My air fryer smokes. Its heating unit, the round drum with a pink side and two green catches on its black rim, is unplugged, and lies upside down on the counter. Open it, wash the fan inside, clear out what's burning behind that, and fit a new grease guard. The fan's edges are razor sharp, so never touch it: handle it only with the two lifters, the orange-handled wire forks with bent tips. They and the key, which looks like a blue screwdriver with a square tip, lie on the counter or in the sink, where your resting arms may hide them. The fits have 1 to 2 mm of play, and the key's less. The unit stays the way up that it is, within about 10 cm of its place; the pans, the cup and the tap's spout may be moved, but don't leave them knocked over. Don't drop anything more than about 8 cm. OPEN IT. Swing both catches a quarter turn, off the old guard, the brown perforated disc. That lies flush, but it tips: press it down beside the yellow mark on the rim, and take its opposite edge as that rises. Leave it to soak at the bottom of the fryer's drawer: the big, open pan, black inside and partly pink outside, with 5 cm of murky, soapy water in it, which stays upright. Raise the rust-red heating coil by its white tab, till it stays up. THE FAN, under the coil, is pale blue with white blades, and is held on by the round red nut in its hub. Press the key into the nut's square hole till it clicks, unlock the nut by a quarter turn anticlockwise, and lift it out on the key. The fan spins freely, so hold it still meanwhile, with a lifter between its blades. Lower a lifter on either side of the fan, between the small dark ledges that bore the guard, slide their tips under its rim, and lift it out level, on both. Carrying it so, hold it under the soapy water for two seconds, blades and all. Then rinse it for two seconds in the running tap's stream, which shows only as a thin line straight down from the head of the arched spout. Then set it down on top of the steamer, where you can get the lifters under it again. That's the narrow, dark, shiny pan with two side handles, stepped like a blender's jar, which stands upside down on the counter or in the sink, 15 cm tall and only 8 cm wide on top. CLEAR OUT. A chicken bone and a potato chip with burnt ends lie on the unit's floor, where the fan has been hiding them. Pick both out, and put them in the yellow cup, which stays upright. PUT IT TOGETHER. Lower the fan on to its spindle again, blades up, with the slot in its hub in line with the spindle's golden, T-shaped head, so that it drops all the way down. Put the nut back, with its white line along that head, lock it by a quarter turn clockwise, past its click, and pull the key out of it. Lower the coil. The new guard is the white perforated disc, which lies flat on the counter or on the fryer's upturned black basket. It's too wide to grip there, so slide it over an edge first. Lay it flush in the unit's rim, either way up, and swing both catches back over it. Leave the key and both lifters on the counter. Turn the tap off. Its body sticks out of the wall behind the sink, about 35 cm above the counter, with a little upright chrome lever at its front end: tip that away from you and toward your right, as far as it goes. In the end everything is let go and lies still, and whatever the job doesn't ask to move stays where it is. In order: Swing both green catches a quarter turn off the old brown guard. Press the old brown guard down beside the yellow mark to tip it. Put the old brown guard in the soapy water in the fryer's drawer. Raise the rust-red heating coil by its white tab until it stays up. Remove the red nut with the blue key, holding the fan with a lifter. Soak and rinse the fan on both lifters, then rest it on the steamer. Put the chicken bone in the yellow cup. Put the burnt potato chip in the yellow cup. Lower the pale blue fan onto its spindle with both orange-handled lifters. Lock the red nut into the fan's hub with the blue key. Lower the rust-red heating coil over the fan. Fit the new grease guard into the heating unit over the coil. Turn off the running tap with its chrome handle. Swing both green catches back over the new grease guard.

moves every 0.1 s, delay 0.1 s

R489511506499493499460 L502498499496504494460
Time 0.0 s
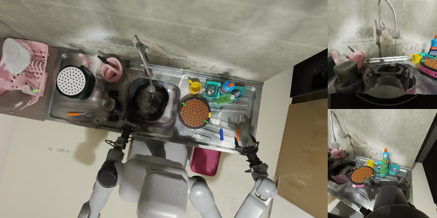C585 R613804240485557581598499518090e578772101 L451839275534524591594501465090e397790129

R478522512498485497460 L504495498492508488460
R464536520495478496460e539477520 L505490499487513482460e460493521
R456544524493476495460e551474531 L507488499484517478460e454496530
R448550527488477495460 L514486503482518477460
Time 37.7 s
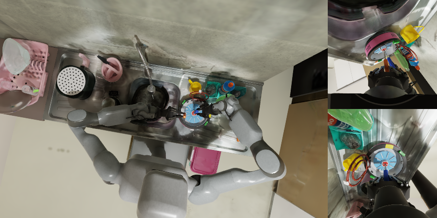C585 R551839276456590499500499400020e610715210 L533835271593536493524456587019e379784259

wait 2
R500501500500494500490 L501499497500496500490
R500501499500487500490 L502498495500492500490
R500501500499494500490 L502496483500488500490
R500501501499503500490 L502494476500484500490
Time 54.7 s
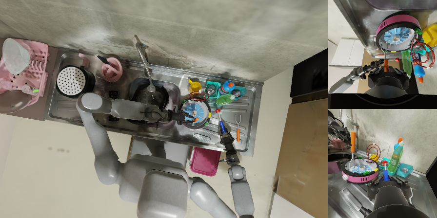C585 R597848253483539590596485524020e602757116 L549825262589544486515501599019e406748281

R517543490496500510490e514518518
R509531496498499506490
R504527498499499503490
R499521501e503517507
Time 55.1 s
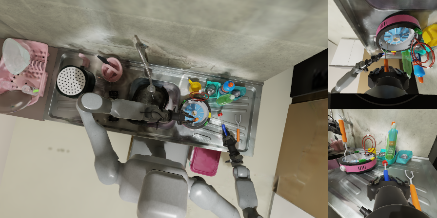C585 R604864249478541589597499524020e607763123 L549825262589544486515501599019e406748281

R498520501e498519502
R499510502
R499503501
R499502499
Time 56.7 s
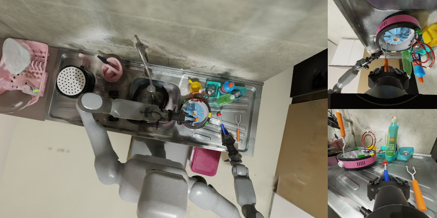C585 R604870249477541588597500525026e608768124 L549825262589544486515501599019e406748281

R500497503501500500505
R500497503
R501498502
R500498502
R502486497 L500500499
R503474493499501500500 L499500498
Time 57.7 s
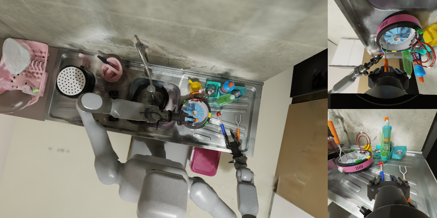C585 R612859242486556582599504514036e601756115 L549824261589544486515501599019e406748281

R550487475473511495500 L498501493
R539497485473508495500 L499501494
R520511498483503497500 L499502494
R507519509493500498500 L498502493
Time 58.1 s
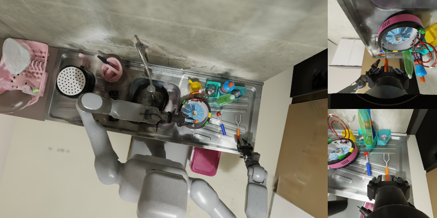C585 R629856232500582557600502498036e600746115 L549824259589544486515501599019e406749281

R501518502497500499500 L498502492
R498508500 L498502492
Re503494504 L499502495
Re503494504 L499502497
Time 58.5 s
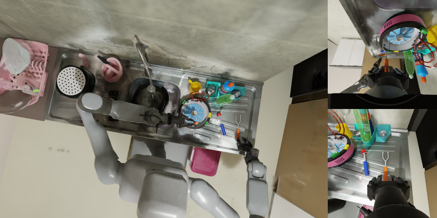C585 R630861233501584554600500497036e604747119 L548825257589544486515500599018e406749281

L499501499
L499501499
L499501498
hold
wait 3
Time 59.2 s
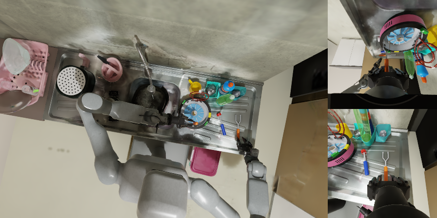C585 R630861233501585553600500498036e605745120 L548825257589544486515501599018e406749281

hold
hold
L500500500500500500490
hold
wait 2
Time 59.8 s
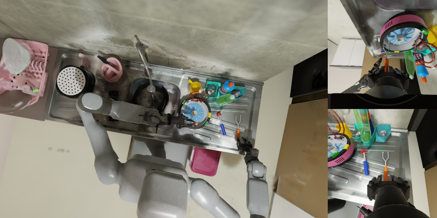C585 R630861233501584553600500498036e605746120 L548825257589544486515501599018e405748281

hold
R501508506 L496494509500496501490
R502516511 L493487519500492503490
R501520512 L483480532497490505490
R500518511 L474475539495489506490
R500515509 L471482542500494499490
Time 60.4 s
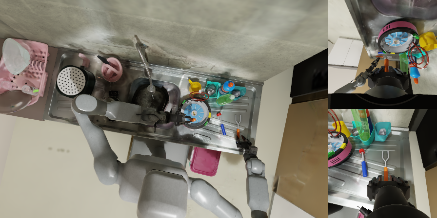C585 R631867237501584554600500498036e609747125 L542821265586550493504506600018e400745278

R500514508 L474489537505501492490
R501508505 L480512528504501494490e478519489
R501503502 L488525518502499497490e491524497
L496526505
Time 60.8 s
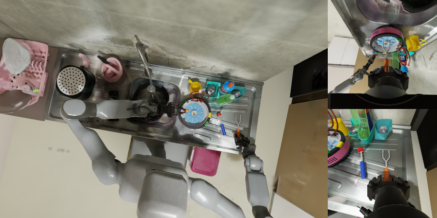C585 R630871239501584554600500498036e612749129 L533821276589545495504502600018e388746272

L497524505
L499514504
L500505504
L501498504
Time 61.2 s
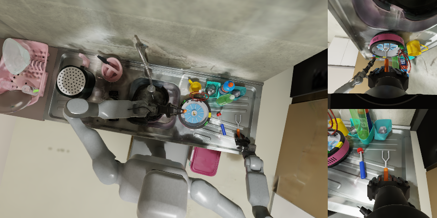C585 R631871240501584554600500498036e612749129 L532829276590544495504502600018e389751273

L501498504
L501498504
L501498504
L501498503
L501498502
L501498501
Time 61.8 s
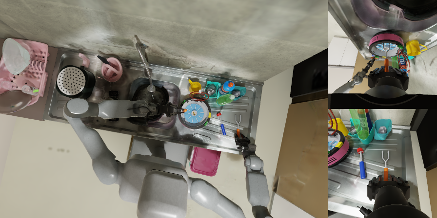C585 R631871239501584554600500498036e612749129 L532829277590544496504502600018e389751273

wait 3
R500500500499500500464
R500500500499500500464
R500499502500500500475
R500499501500500500483
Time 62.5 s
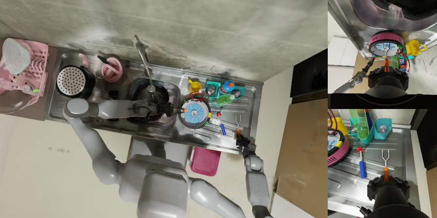C585 R631871239501585553600500498018e612749128 L532828277590544496504502600018e389751273

R500500501500500500483
R500500500500500500483
R500487500501499499490
R499473500
R495467504507493492490
R491469507512487484490
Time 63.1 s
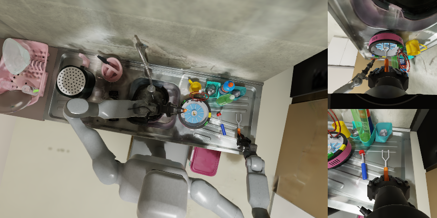C585 R630864241502583555600497501018e610748126 L532828277590544496504502600018e389751273

R484476504514482480490
R481480505516480477490
R479483504517479477490
R477483505517479477490
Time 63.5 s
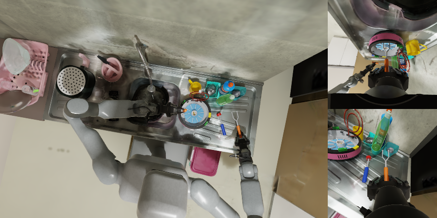C585 R625852246509566574590463523018e604745119 L532828277590544496504502600018e389751273

R479484506517479477490
R477484509517479478490
R479484511518479477490
R476482515519479477490
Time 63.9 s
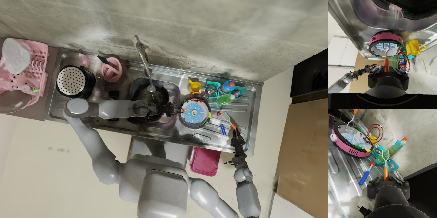C585 R616844250502542591561428533018e604746119 L532828277590544496504502600018e389751273

R476484516520479478490
R475483518521479478490
R475485518520480477490
R474484519521480476490
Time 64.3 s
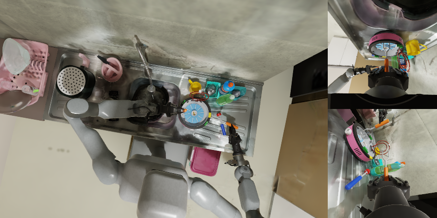C585 R606836257483517597523405521018e609753125 L532828277590544496504502600018e389751273

R474484519521479476490
R474485519521479476490e521515539
R474485519520479475490e520509542
R475486518520480474490
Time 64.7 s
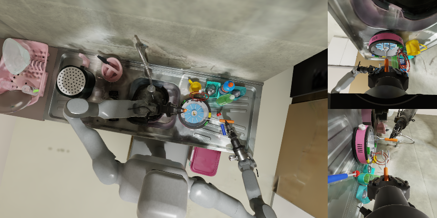C585 R596829263458500591486401493018e617759138 L532828277590544496504502600018e389751273

R475486516519479474490
R475488514518478474490
R478487513518478473490
R479487512518478473490
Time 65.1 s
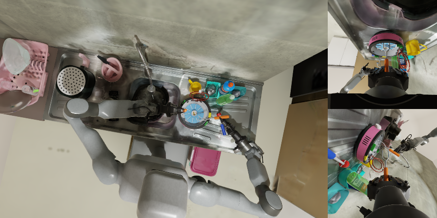C585 R586825268432499574458418460018e623758153 L532828277590544496504502600018e389751273

R482486511518478473490
R482486509517478473490
R484485509518478474490
R484484509518477474490
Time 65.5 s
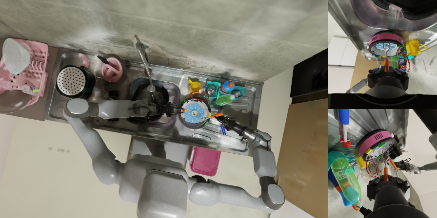C585 R578821270415515550450450429018e625756163 L532828277590544496504502600018e389751273

R484486508516477474490
R484484507516476474490
R485487505515478478490
R486489506513480481490
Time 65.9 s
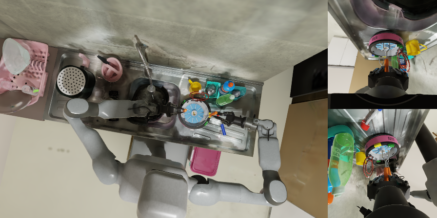C585 R572818272412540527464484408018e626752170 L532828277590544496504502600018e389751273

R492506502508487488490
R496517501505492493490
R501529498501497497490
R502530497
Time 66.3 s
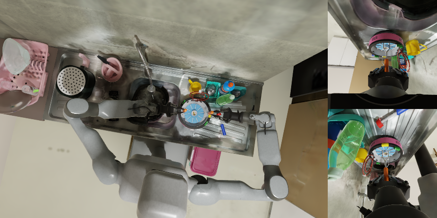C585 R570821273416551518479500402018e626748177 L532828277590544496504502600018e389751273

R502520497
R501509498
hold
hold
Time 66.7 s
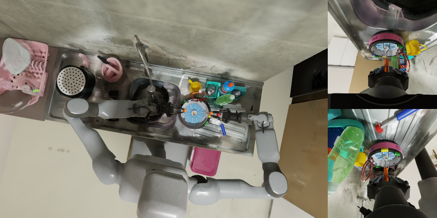C585 R571827272416551517479499402018e626748180 L532828277590544496504502600018e389751273

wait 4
R504506500 L496506501500501499490
R507511501499501501490 L492511501499502497490
R506515500 L492517502
R504517499 L494519502
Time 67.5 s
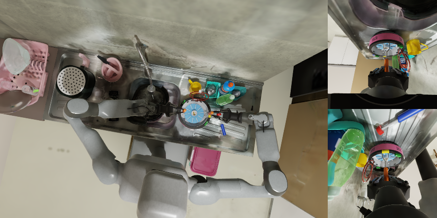C585 R572829273416551518478499402018e626748182 L531830277591541494506502600018e389753273

R501515499 L498516500
R501514499 L498516499
R500511498 L498513499
R500509499 L499511500
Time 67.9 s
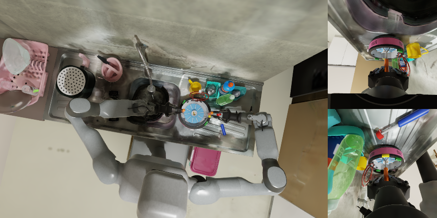C585 R573834273416551518478498402018e626748185 L531835277591541494506502600018e389755273

R500505499 L499507500
R500502499 L499505499
R500502499 L498503500
R501502499 L498503499
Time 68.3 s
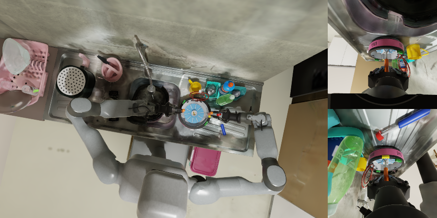C585 R573836273416550518478498402018e626748186 L531837277591541494506502600018e390756274

R501502499 L499503499
R500502499 L499503499
R500502499 L499502500
R501502499
R501502499
R500502499
R499499499 L503499500
R498497499 L507498499
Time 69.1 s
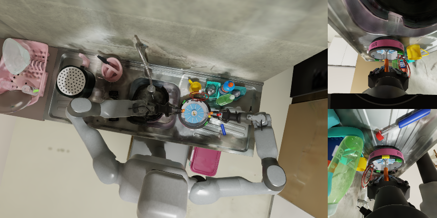C585 R573836273416550518478498402018e626748186 L531837277591541494506502600018e390756274

R495497500 L512498499
R491498501 L514498500
R489498502 L509499500
R488498501 L503499501
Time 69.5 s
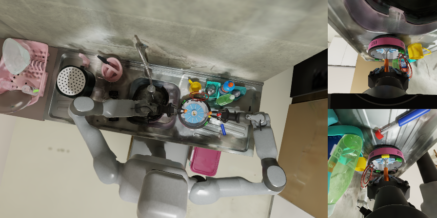C585 R571836273416551518478498403018e626748185 L534837277591541494506502600018e393757275

R492493501 L501495501
R496489500 L501490501
R499486501 L501486501
R500485501 L501484500
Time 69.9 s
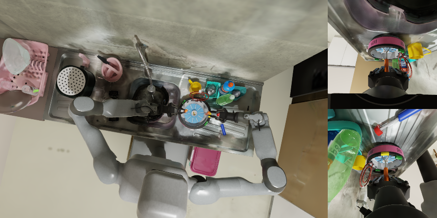C585 R568834273416551517478497402018e626748185 L535836277591542494505503600018e393756275

R499485501 L501484500
R499485501 L501484501
R499489501 L502489501e495500497
R499493501 L502494500e497503498
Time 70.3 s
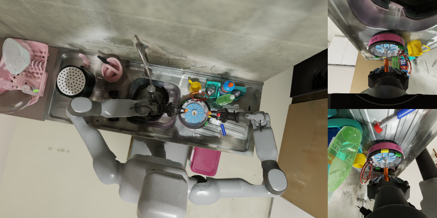C585 R568830273416551517478497402018e626747182 L534831277591542494505502600018e392754275

R499496501 L501497499
R499497500 L501497499
R499497500 L501497499
R499497501 L501497499
R499497501 L501498499
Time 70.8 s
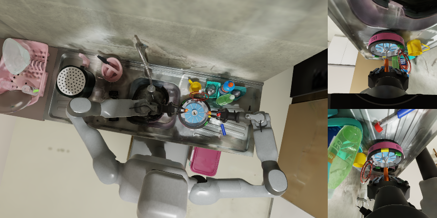C585 R568829273416551518478497402018e626747182 L535831277591542494505503600018e391754274

hold
hold
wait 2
R500494500 L500494500
R500488500 L500488501
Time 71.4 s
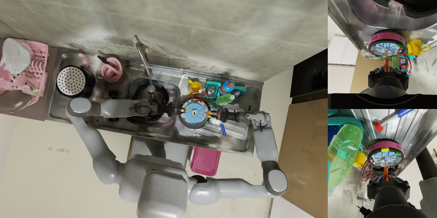C585 R568828273416551518478498402018e626747181 L535830277591541494506503600018e390754274

R500479501 L500478502500500499490
R500474501 L500473501
R498472502 L498472500500499499490
R496473503502499501490 L496472500500498499490
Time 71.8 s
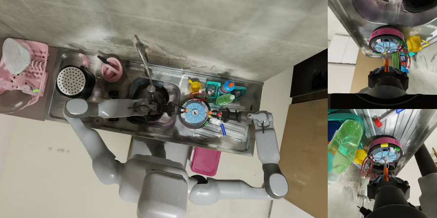C585 R568820273416551517478497402018e626747179 L534822277591541494505503600018e388751272

R490481503502497502490 L491480498501497499490e483498488
R486489503501495501490 L488487497501496499490e481501486
R479497503501493501490 L482494494500494500490
R474500504501492501490 L478498493500493500490
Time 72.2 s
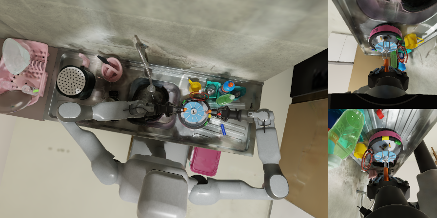C585 R564814275414549515482499402018e626746180 L530816277591541500500502600018e381749267

R470503506500491500490 L474499493500493500490
R468502507499491499490 L472500494500493500490
R467502508499492499490 L471499496500493500490
R467502508500492500490 L470499498500493500490e472508466
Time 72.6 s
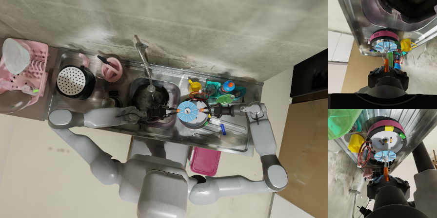C585 R553813277413548506493499400018e624742191 L519815276591541510489501599018e371750257

R467502508500493500490e489486534 L470499500500495500490e473509464
R467503509500495499490e488487532 L471500502499496500490
R468503508500497499490 L471499504
R467501507 L470500506
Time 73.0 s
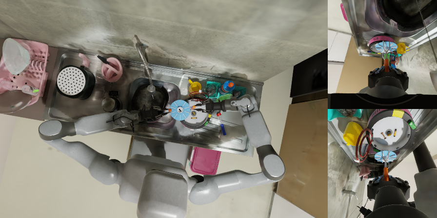C585 R541814281413549500500500400018e621738202 L507815277590541515483501598018e360753244

R467502506 L470501509
R467503505499500500490 L469503512500501500490
R468504503499503500490 L470504513500503500490
R468505501500505500490 L470504515501505500490
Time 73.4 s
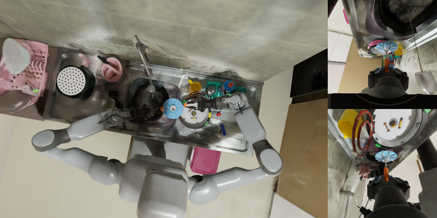C585 R529814285413549501499499400018e619736208 L495816279590541513485502599018e354754232

R469506499500507500490 L471505516501507500490
R471506499500508500490 L471507518500508500490
R472508498500509501490 L472508520500509500490
R473509498500510501490 L473509521501509500490
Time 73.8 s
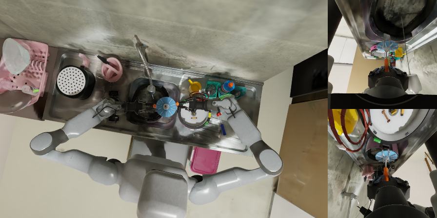C585 R517817287414549511487500401018e619736208 L484818284591541502497502600018e353754229

R474511498499510501490 L474511522501509500490e506504516
R473513498499509501490 L474513522500509500490e508505519
R474515500499508500490 L475515522500508500490
R473517501499506500490 L476516523500506500490
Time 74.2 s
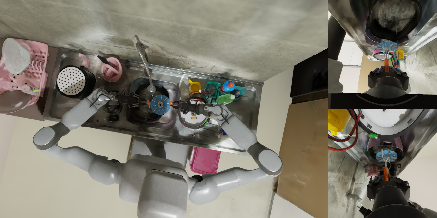C585 R508821288416548524472500404018e619737208 L475822291591541489512501599018e356755235

R473517505499505500490 L476517522500504500490
R474518507499504500490 L476518522499503500490
R474518509 L476518521499502501490
R475518510500501500490 L476519521500501501490
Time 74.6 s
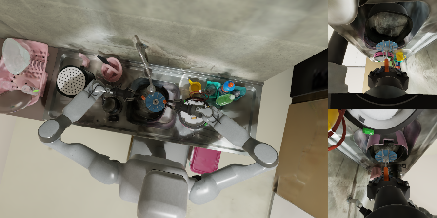C585 R498827292418549531464499407018e616739216 L466828298590540482520501598018e360756243

R481520510 L480520517
R485522507 L484522513499500501490
R491529505 L489528508e508516510
R493534504 L492533507e508521509
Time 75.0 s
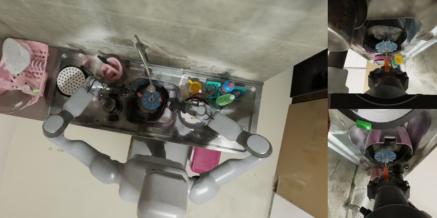C585 R492834296418548532463499407018e611742225 L460835304589541480521501598018e363758248

R497540501 L495538503
R499543499 L497540502
R500544498 L498540501
R499543497 L497540501
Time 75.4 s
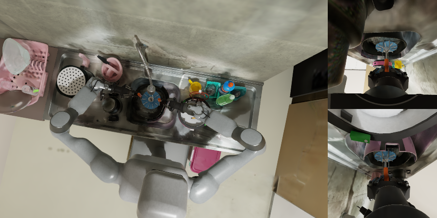C585 R491847297418548532463500407018e607749231 L459849305589541480522501598018e367766252

R499536498 L497534501e508526503
R499530498 L498528501e506526499
R500523499 L498519502
R500519498 L499515502
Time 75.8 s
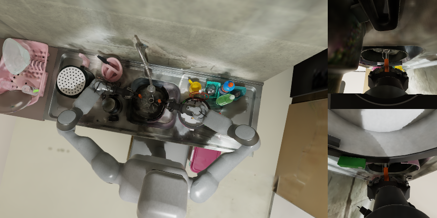C585 R491860297418548532463499407018e604756235 L458861305589541480521501598018e370774254

R500511499 L499509501
R499506499 L499503501
R499502499
R499502499
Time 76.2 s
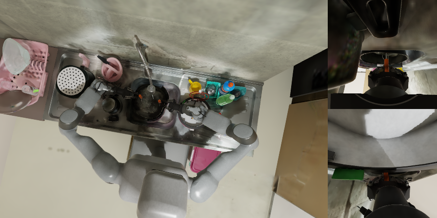C585 R491863297419549532463499407018e603759236 L458864305589541480521501598018e372776255

hold
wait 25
R500494500 L500495500
R500488500 L500489500
R500479501 L501480500500500499490
